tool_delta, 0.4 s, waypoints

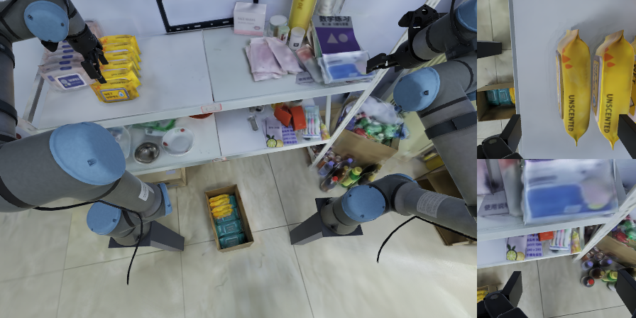R 463 511 581, -1 87 49, 100 -1 4, 87. L -483 569 631, -1 100 2, -18 -2 98, 88. Camera 1691, 0 89 45, 100 0 0

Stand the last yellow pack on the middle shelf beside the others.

R500500500500500500501 L439388413478500500500
